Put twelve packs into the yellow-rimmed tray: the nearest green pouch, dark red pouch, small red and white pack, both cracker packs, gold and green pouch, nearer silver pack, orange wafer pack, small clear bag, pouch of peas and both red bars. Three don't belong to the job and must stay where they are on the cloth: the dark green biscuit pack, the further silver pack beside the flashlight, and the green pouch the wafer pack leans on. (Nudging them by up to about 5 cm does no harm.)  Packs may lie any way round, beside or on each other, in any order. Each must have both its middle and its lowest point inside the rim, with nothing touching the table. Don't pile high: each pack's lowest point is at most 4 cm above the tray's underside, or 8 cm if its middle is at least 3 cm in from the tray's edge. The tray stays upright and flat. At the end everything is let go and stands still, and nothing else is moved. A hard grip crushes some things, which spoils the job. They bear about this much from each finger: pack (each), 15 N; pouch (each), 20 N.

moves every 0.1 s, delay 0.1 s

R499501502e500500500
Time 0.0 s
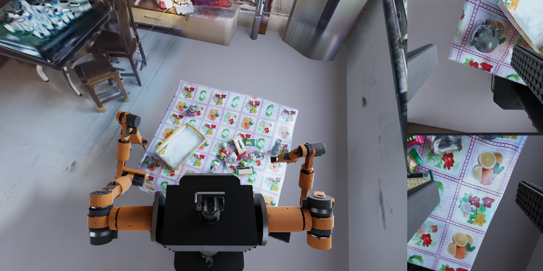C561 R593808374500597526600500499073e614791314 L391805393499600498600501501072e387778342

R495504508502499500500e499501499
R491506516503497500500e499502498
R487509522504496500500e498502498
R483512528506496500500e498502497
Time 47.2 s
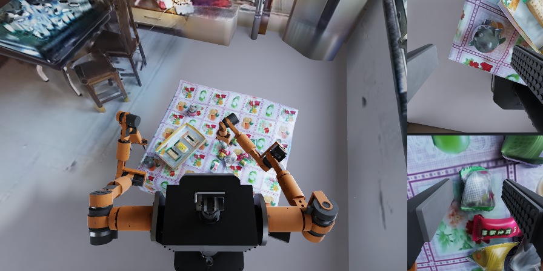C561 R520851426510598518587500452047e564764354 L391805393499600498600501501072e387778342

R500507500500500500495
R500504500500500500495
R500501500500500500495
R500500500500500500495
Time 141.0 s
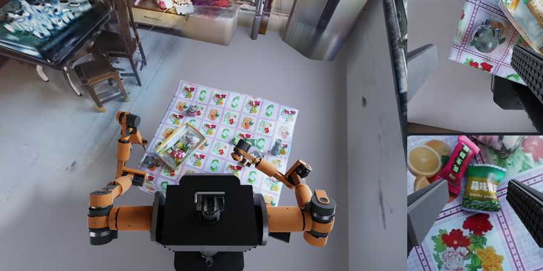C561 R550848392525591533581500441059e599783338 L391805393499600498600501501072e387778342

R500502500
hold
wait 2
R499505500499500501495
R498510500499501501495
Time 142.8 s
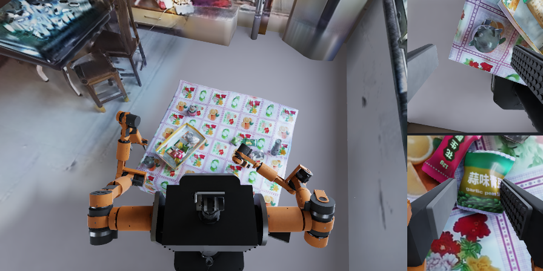C561 R549853392524591533582500442043e599786332 L391805393499600498600501501072e387778342

hold
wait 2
R500494500
R500488500
R500491500
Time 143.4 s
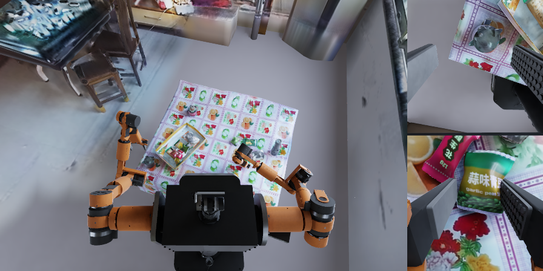C561 R549850391524591533582500442043e598786333 L391805393499600498600501501072e387778342

R500490501e496503497
R500487500e495503497
R499486500
R500486500
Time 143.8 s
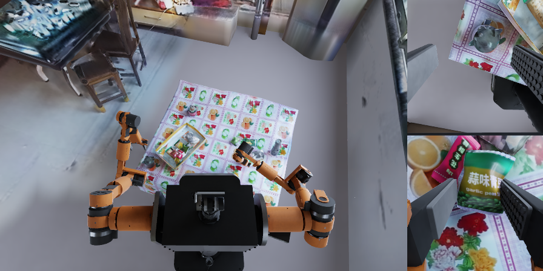C561 R549845391524591533582500442043e598786333 L391805393499600498600501501072e387778342

R500491500
R500490500
R500487500
R500490500
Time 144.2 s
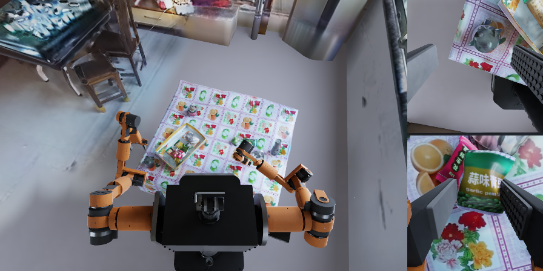C561 R549841391524591533582500442043e597785334 L391805393499600498600501501072e387778342

R500496500
hold
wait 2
R497500502500499500500e498500501
R488501508499495501500e493499503
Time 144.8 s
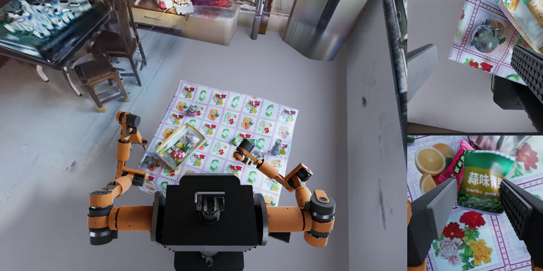C561 R548840392523592533583500444043e596784336 L391805393499600498600501501072e387778342

R475502516499490502500e487497506
R463502523500487503500e481496508
R453502528500483503500e475495510
R445500531500480503500e470493511
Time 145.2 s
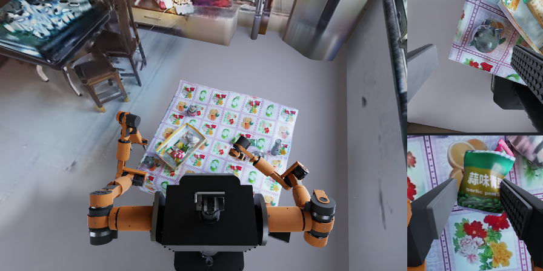C561 R531841403512593536593502464043e587782339 L391805393499600498600501501072e387778342

R438498533502478503500e467491511
R433497534503476503500e466490511
R431496532504475503500e464488510
R431493530505475502500e464487508
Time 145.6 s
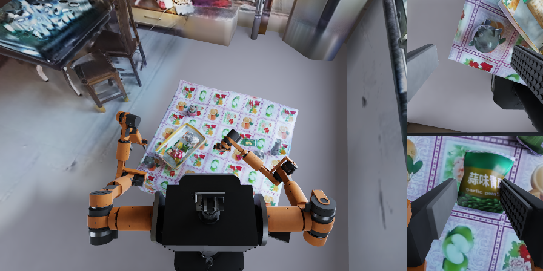C561 R507841415496591541600506496043e575779342 L391805393499600498600501501072e387778342

R433492527506476501500e464486507
R436491524507477501500e466486505
R441490521508478501500e469487503
R447490517508481501500e472488501
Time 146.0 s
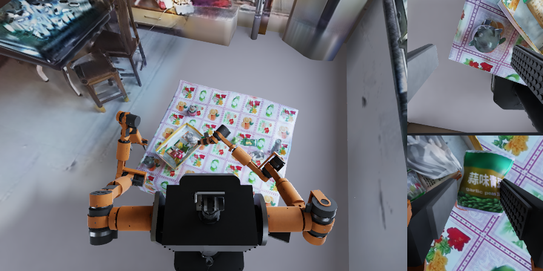C561 R478837427478586546593504536043e560773345 L391805393499600498600501501072e387778342

R456492513507484500500e475489500
R464493509506487499500e479490500
R474494506505491499500e485492500
R485496503503495500500e492496500
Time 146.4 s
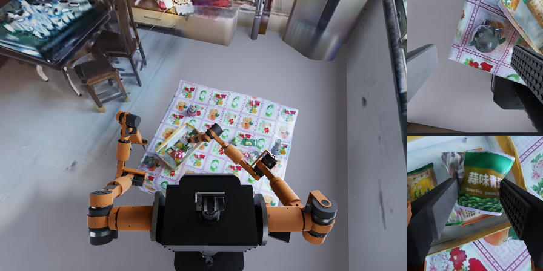C561 R465834431471583548586500551043e553769345 L391805393499600498600501501072e387778342

R494499501e497499500
hold
hold
hold
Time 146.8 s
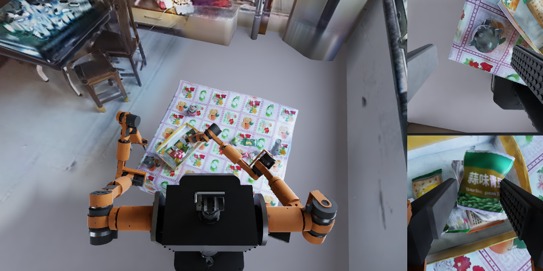C561 R464834431470582549585500552043e551769345 L391805393499600498600501501072e387778342

hold
R500506500
R499512500
R499510499
R499507499
R500507500
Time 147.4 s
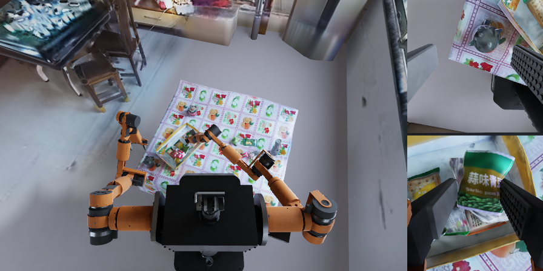C561 R464837431470582549586500552043e550769344 L391805393499600498600501501072e387778342

R500504500500500500514
R500501500500500500509
R500500500500500500506
hold
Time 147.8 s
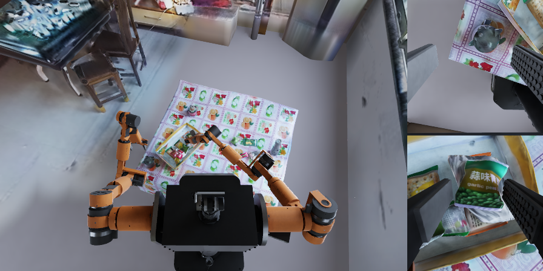C561 R464838431470582549586500552052e550769344 L391805393499600498600501501072e387778342

hold
hold
R500494499
R500488499
R500490500
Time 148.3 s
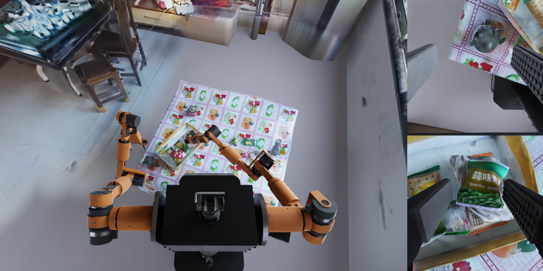C561 R463836430470582548585500553052e551769344 L391805393499600498600501501072e387778342

R500490501
R500487501
R500485500
R500486500
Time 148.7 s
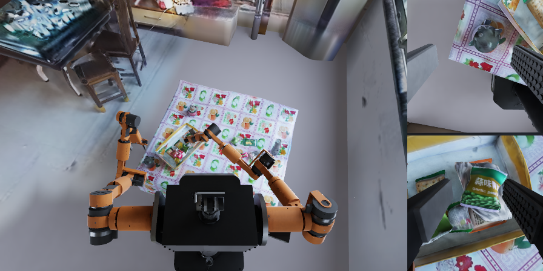C561 R463831430470582548585500553052e551768345 L391805393499600498600501501072e387778342

R500491501
R500490500500500500495e498501498
R500487500500500500495e498500498
R500490500500500500495
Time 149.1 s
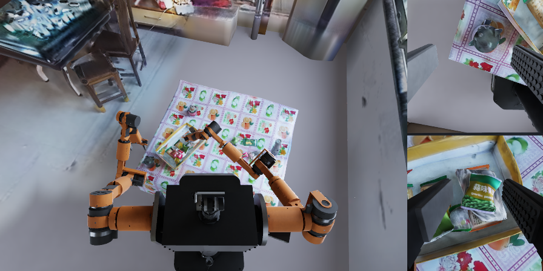C561 R464826431470582549585500552047e551768346 L391805393499600498600501501072e387778342

R500496500500500500495
R500499500500500500495
hold
hold
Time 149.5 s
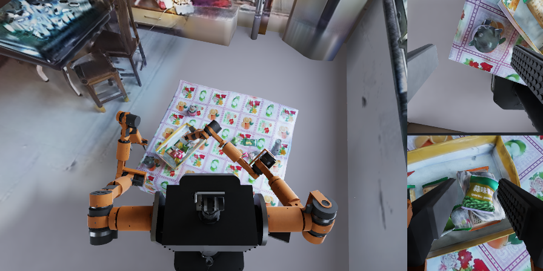C561 R463826431470582549585500552042e551767346 L391805393499600498600501501072e387778342

hold
R502501500e501501500
R506503500500499499500e503502500
R511506500499497497500e506502501
R518510500498495495500e509502502
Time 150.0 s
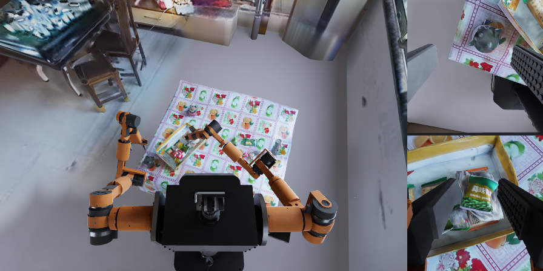C561 R465826431471583548584498554042e552768346 L391805393499600498600501501072e387778342

R523511499498493494500e512503503
R529513498497492493500e516505503
R533515497496490493500e518505503
R536516496496489493500e521506502
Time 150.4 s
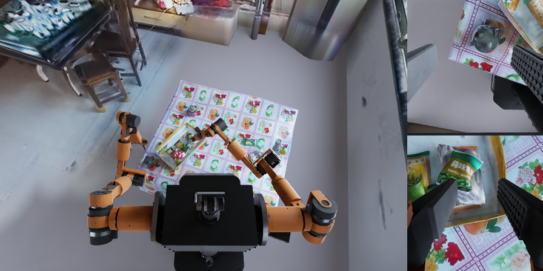C561 R479833430474588539574492567042e559770347 L391805393499600498600501501072e387778342

R539516494496488493500e523506502
R541516492496486492500e524506502
R543515491495485493500e525505502
R544514490495484494500e526505501
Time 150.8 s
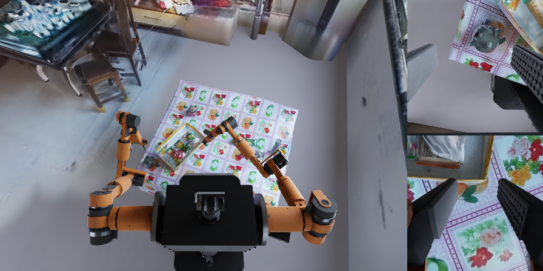C561 R494838427476593530558489581042e568772348 L391805393499600498600501501072e387778342

R545513488495483494500e527505500
R545512486495482495500e528505500
R544509485495481497500e528505499
R543507484495481498500e528504498
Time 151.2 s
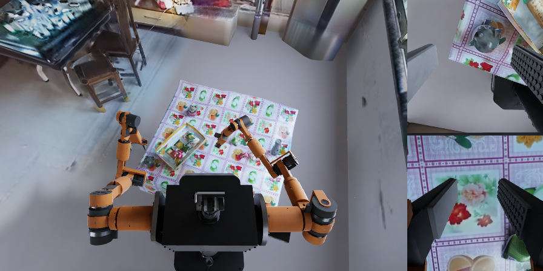C561 R514843420476596514528493596042e581774348 L391805393499600498600501501072e387778342

R542506484495482498500e528503498
R540504483496482499500e527503497
R538502483497482500500e527503495
R536501483497482501500e526503495
